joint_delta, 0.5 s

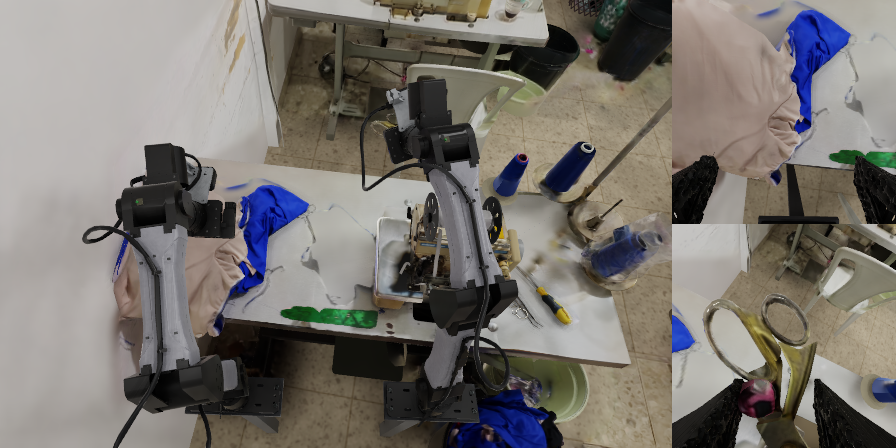R joints 13 107 131 -68 5 -12, 462 -127 365, 71 8 -70, 30 -93 20, 48. L joints 12 77 98 -85 6 10, 271 263 309, 44 -1 -90, 0 -100 1, 94. Camera -138 17 988, 52 -1 -85, 2 -100 3

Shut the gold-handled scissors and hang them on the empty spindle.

R392487501500520525493
